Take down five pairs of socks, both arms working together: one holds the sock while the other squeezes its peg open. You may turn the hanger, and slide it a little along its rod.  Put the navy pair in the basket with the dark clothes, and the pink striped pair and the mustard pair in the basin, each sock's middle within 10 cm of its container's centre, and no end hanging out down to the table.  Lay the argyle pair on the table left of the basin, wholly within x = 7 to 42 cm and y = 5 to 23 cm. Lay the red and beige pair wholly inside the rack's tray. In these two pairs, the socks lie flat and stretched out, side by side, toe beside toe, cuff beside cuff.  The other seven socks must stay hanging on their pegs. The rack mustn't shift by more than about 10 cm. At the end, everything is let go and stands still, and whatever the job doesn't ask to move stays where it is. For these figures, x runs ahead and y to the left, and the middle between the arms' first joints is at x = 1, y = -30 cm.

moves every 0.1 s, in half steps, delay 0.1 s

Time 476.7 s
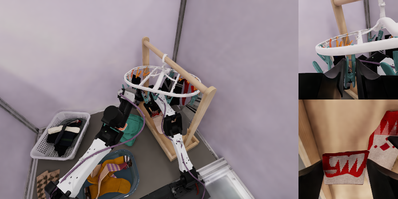C547 R513713410489598517586500551070 L486611373533467588594519472017

R496554514
R497556512
R497552512
R496546514
R497542512
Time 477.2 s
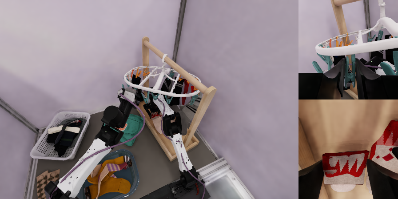C547 R512721411489598517586500551070 L486611373533467588594519472017

R498532510499500502516
R500524504499500502516
R501518503497500501513
R501510503
R501508503
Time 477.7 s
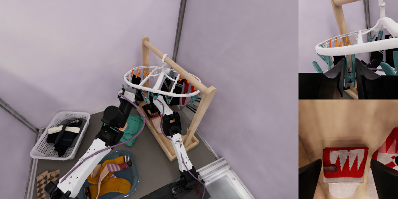C547 R512724412490598517586500551085 L486611373533467588594519472017

R501506503
hold
R500498504
hold
R498498504
R497498503
R499478497505498504500
R500458489508498506500
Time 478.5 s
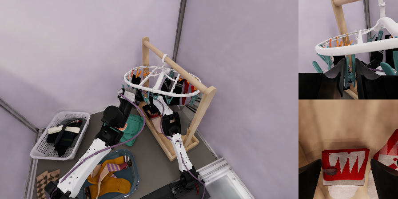C547 R512725412490598516586501551085 L486611373533467588594519472017

R503440482510498506500
R503414477514498508500
R501400487520498510500
R499398487521500513500
R499424491516500509500
